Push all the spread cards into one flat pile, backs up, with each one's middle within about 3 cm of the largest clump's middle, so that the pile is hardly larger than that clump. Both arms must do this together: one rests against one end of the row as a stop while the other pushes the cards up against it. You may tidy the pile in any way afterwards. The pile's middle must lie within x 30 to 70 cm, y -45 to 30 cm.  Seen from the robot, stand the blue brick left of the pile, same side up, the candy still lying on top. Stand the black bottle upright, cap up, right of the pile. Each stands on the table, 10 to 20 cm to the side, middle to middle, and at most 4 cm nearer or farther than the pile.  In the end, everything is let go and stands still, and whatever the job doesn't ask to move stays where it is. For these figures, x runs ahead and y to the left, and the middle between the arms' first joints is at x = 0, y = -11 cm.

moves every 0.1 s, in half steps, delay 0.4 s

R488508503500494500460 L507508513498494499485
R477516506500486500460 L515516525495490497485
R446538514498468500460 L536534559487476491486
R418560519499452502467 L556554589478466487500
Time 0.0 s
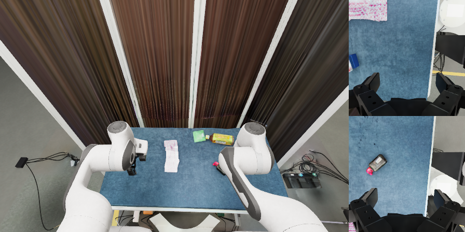C549 R570715346502600500497500400085e566632227 L445715352502600501500501400085e442632233

R393582525497440503482 L572574620471456483500
R379594527495434503491 L581588640464452482500
R373600528493430506500 L586596651462450481500
R373600528493428506500 L587598653460448479500
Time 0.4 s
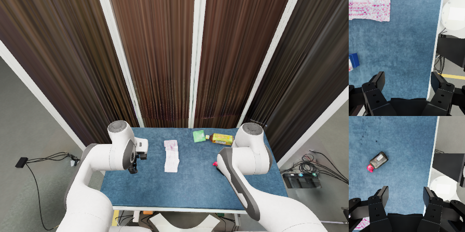C549 R567716347503600501505500400049e567631228 L446716355504600501506501400070e442630237

R373598528491428506500 L587596653462448479500
R375596528491430504500 L586590651464448480500
R374594530491430504500 L585586647466448480500
R372592533493430506500 L586582643466448480500
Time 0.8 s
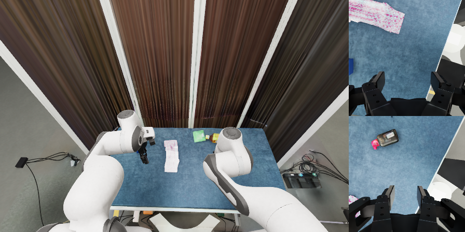C549 R551727351503600501538500407035e570627238 L457725371513599490529487405070e443624263

R371592535493430506500 L587580639463448478500
R371592535491430506500 L587580639463448478500
R369596536491430504500 L585584639463450478500
R367600536491430504500 L585588639466452480500
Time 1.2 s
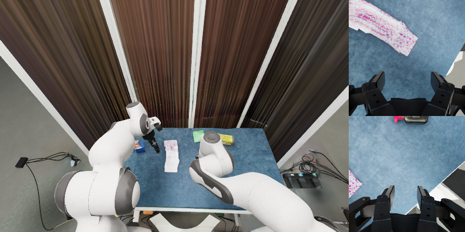C549 R534740354502600500568499427035e568624254 L468738391527594481550469419070e445627294

R367606536493434504500 L582596636468456481500
R369612536493436504500 L579600632470458481500
R383612534494446501500 L572604620475466484500
R397610535496454501500 L563606610478472485500
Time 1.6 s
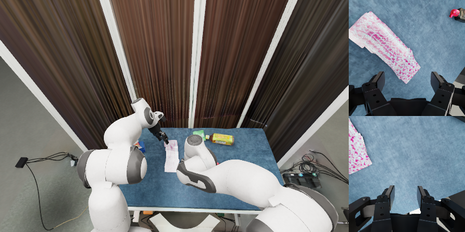C549 R516752359501600499590499456035e561624272 L479749410542588477565453441070e446639317

R419598531498466499500 L552596588484482487500
R435586527500476498500 L541586572487488491500
R456564520500484498500 L532562552492492494500
R467548517502490500500 L526542537494496493500
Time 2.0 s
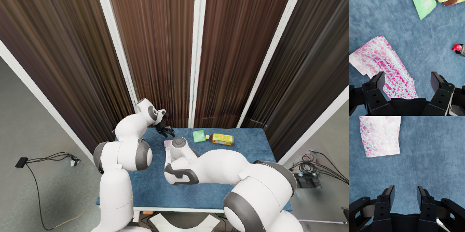C549 R498766362499600496599500484035e552629290 L488763427552582476572443461070e447656335

R482528511502494500500 L521520524495496495500
R490516509 L516508514495498495500
R495508505 L515502509495498495500
R497506505 L512502505495498495500
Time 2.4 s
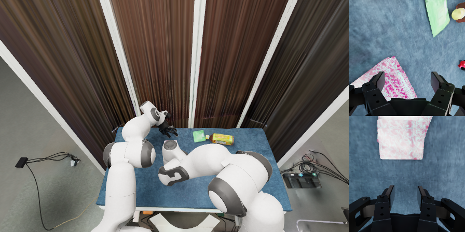C549 R489778365499600495600500494035e545636302 L493776436556579476572439467070e448672344

R497506505 L511504503495498497500
R499508502 L511506501495498497500
R499508502 L511508501
R499508502 L509506502
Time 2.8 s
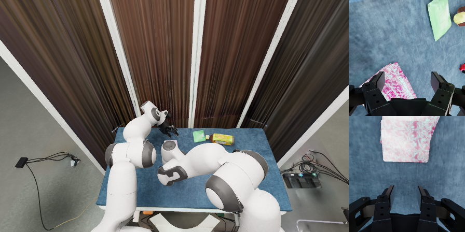C549 R487780366499600495600501495035e544638304 L493777438556579476572439468070e448675346

R499506502 L505504503
R499504502
hold
L498496500
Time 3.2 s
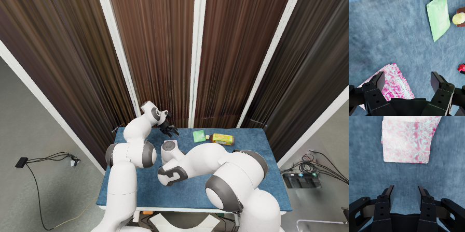C549 R487780366499600495600500497035e543638304 L494777438557578475572437469070e448676346

L498496499
L497498497
L497498497
L497498497
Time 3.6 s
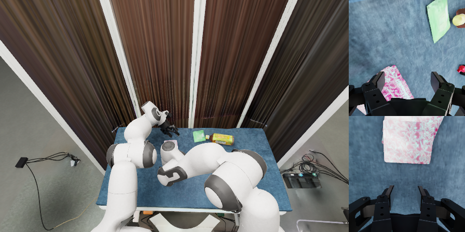C549 R487781366500600495600500497035e543639305 L495778439558578475571437470070e448678346

L497498497
L497498497
L497498497
L497498497
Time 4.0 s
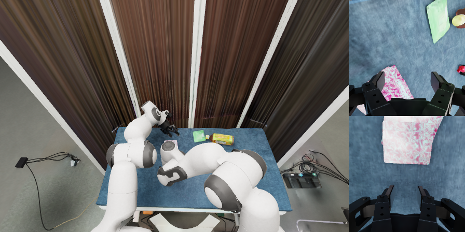C549 R487781366500600496600500497035e543639305 L495778439558578475571437470070e448678346

L497498497
L497498497
L497498497
L497498497
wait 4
R500504502 L500508500
R500510502 L501518504
R501518504 L500530508
R500524506 L501542512
R498532507 L501552518
R498534507 L502560524
R496536509 L503558528
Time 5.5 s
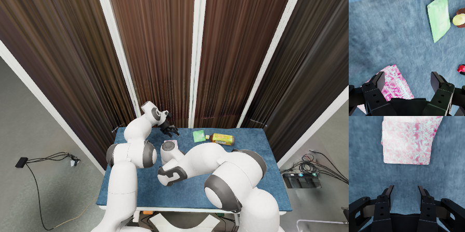C549 R487781366500600496600500497035e543639305 L495778439558578475572437470070e448678346

R495536512 L504554530
R493534514 L505546526
R491534513 L503538520506500499500
R492526510 L505530519506500499500
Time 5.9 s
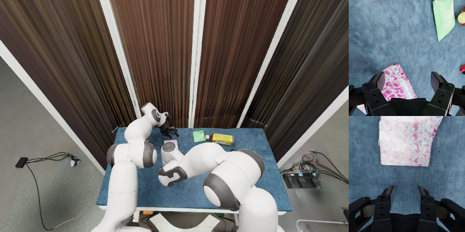C549 R488784367500600496600500497035e542640306 L494782438558577473572437471070e448680347

R492522508 L503526514506500499500
R494518508 L504526509506500499500
R494516508 L503528505506500499500
R493516506 L503528503506500499500
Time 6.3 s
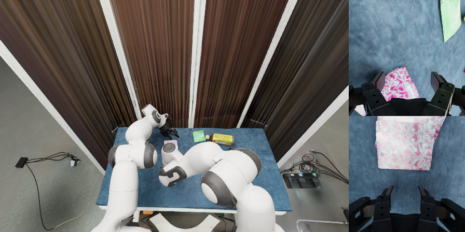C549 R488787368500600496600500497035e541642309 L494786438558577473572436472070e448683348

R493516506 L504526501506500499500
R493518506 L504526499506502499500
R495518505 L504522499506502499500
R495518505 L504520499506502499500
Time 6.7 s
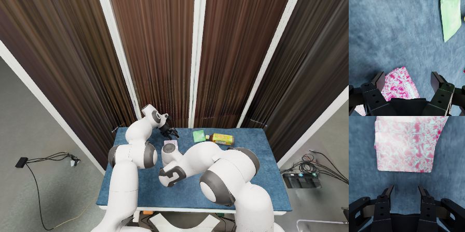C549 R487789368500600496600500497035e540643310 L494786438558577473572436472070e448683348

R495516505 L504520501506502499500
R495512505 L504518501506502499500
R493510506 L504518501506502499500
R493508506 L502516501506502499500
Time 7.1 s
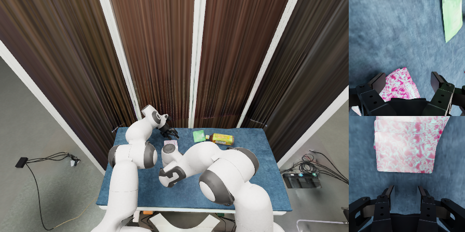C549 R487790368500600496600500497035e540644310 L494787438558577474572436472070e448683348

R495508505 L503510503
R497508503 L501504504
R497508503 L499500504
R497508503 L500498506
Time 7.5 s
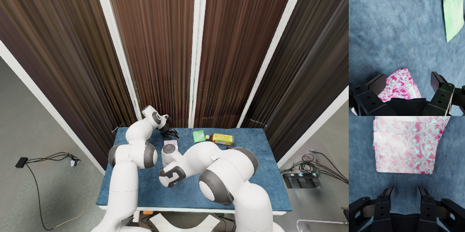C549 R487791368500600496600500497035e540644311 L495788437558577474572437471070e448683348

R497508503 L500498506
R497508503 L500498506
R497508503 L500498506
R497508503 L500498506
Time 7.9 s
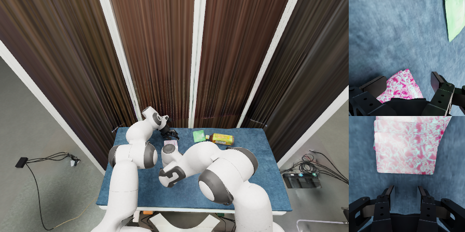C549 R487791368500600496600500497035e540644311 L495789437558578475571437470070e448683348

R497508503 L499498504
R497508503 L499498504
R497508503 L499498504
R497508503
R497508503
R497508503
R497508503
R497508503
R497516503
R497524505
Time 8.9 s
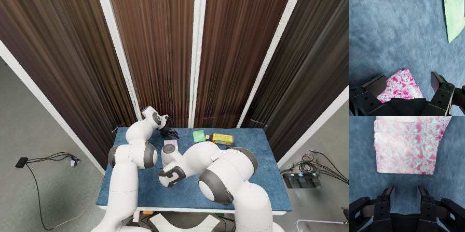C549 R487791368500600496600500497035e540644311 L495789438558578476571437469070e448683348

R497530505
R497538505
R498540507
R498542507
R498544507498500500508
R497546505498500500508
R497548505498500500511
R499546502
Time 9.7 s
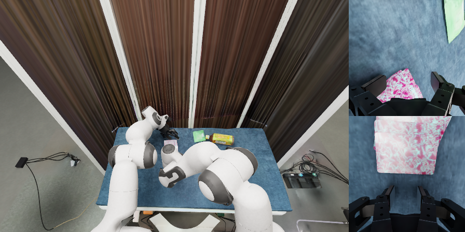C549 R487791368500600496600500497036e540644311 L495789438558578476571437469070e448683348

R499542502498500500507
R499534504
R501524504500500500507
R501518506
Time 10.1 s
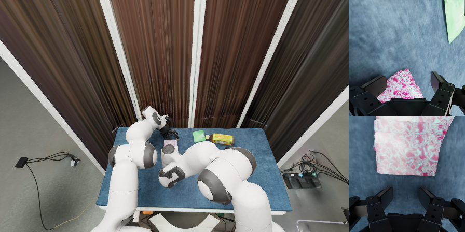C549 R487793368500600496600500497045e539645312 L495789438558578475571437470070e448683348

R502510510
R502508516
R501506520
R502506524
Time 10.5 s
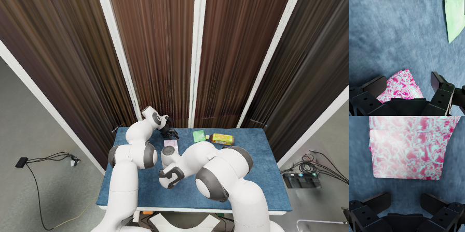C549 R487797368500600495600500497052e538648314 L495789438558577475571437470070e448683348

R504504530498500500500
R504504530
R505504528496500501500
R507504527494498501500
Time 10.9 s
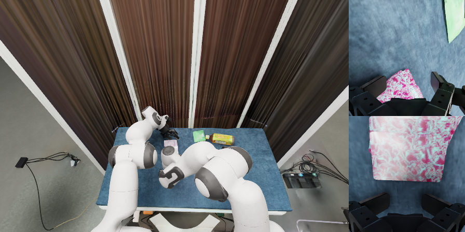C549 R486797369500600496600500497054e537648315 L495789438558577475571437470070e448683348

R509502527492498502500
R509502529492498502500
R508502533492498502500
R506502531492498502500
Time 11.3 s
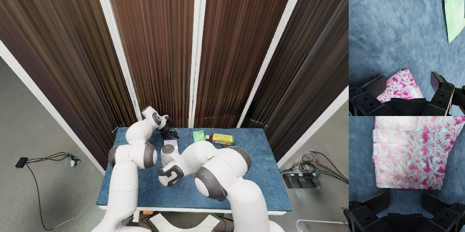C549 R486797372500600497600500496054e537649315 L495789438558577475571437470070e448683348

R503504528493498504500
R503506526493498504500
R502506524493496504500e512516522
R504506530493496504500
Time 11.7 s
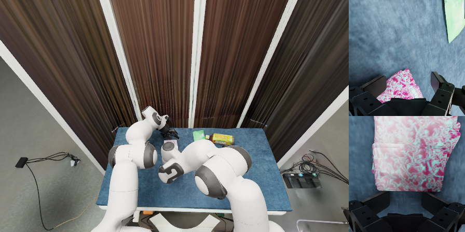C549 R486796376500600496600500496054e538650317 L495789438558577475571437470070e448683348

R502508532493498504500
R502508531493498504500
R502508531493498504500
R502506531493498504500
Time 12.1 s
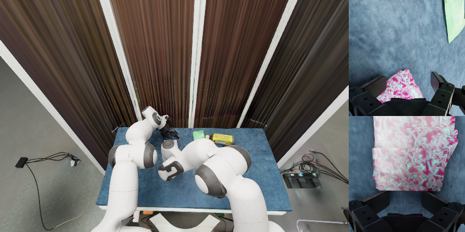C549 R487796379500600496600499496054e538651318 L495789438558577475571437470070e448683348

R501506527493498504500
R501504527493498504500
R501504527493496504500
R500504525495496503500
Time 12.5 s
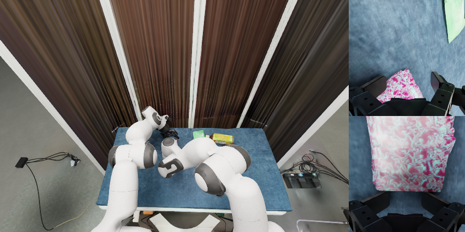C549 R487796382501600495600499496054e538653319 L495789438558577475571437470070e448683348

R501504527495496505500
R501504527495498505500
R502504524495498503500
R502504524495498503500
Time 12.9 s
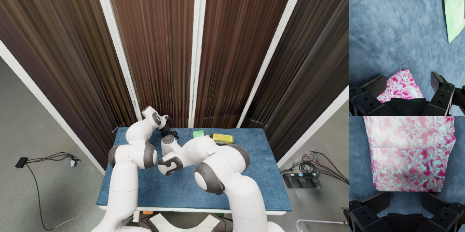C549 R487796386501600495600499496054e538654321 L495789438558577475571437470070e448683348

R502506524493498504500
R503506528495498503500
R504506530495496503500
R504506530495496503500
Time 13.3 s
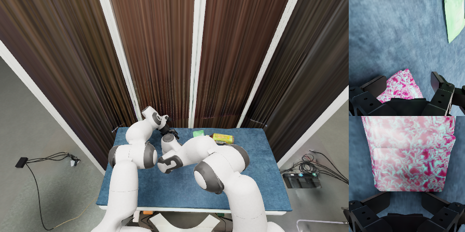C549 R486796388500600495600499496054e538655322 L495789438558577475571437470070e448683348

R504506530495496503500
R504504532495498503500
R504504532495498503500
R505504534495498503500
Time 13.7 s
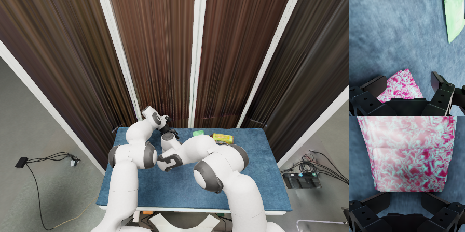C549 R486796391501600495600499496054e538657323 L495789438558577475571437470070e448683348

R506504530495496505500
R506504530495496505500
R506506530495496503500
R505504528493498504500
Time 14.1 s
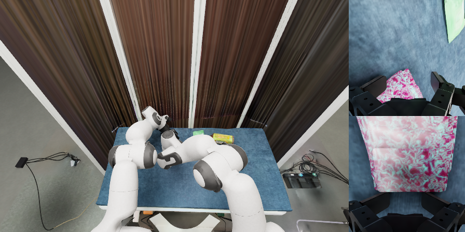C549 R486796394501600495600499496054e538659324 L495789438558577475571437470070e448683348

R505504526493498504500
R503504526495498505500
R502504524495498505500
R503504526495498505500
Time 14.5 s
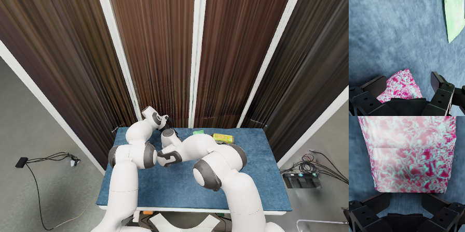C549 R486796398501600495600499496054e538660325 L495789438558577475571437470070e448683348

R503504526495496505500
R504504530495496505500
R504504532495496503500
R505504534493498504500
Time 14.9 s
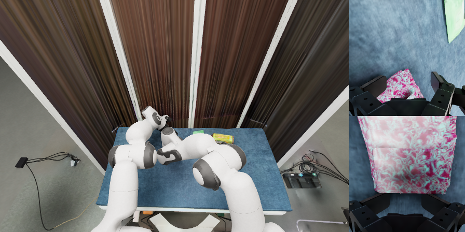C549 R486797400501600495600499496054e538662327 L495789438558577475571437470070e448683348

R505504534495498503500
R504504532495498505500
R504504532495498505500
R503504528495498505500
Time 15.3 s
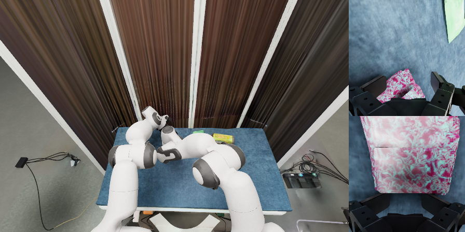C549 R486797403501600495600499496054e538663328 L495789438558577475571437470070e448683348

R505504528495496505500
R504504524495496505500
R504504522495496505500
R505502521495498505500
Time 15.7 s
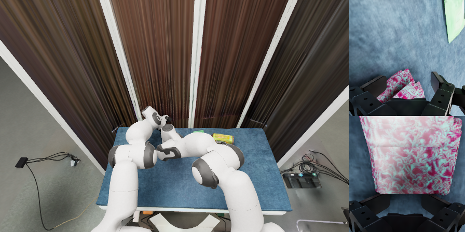C549 R486797406501600495600499496054e538665329 L495789438558577475571437470070e448683348

R505502519495498505500
R505502519495498505500
R504502517493496506500
R505502519493496506500
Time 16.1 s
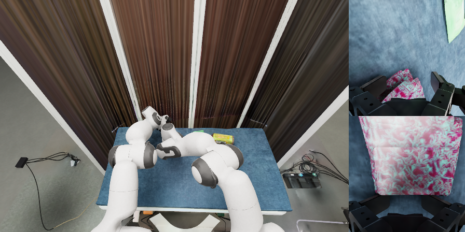C549 R486797409501600495600499496054e538667330 L495789438558577475571437470070e448683348

R505502519493496506500
R504502517495498505500
R504502515495498505500
R504500515495498505500
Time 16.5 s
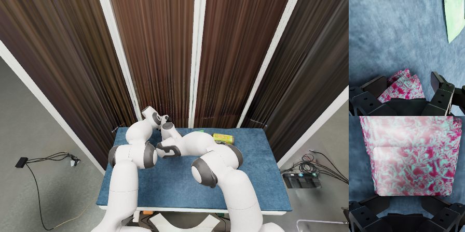C549 R486797410501600495600499496054e538668330 L495789438558577475571437470070e448683348

R504500517495498505500
R504500517495498505500
R504500517496498507500
R503500514496498507500
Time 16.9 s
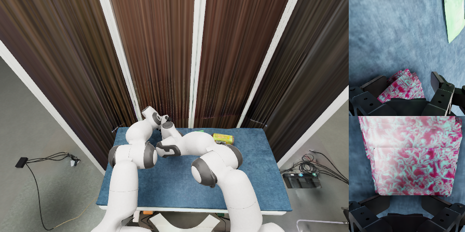C549 R486797412501600495600498496054e538669331 L495789438558577475571437470070e448683348

R503500512496498507500
R503500512496498507500
R500500500500500500500
R500500500
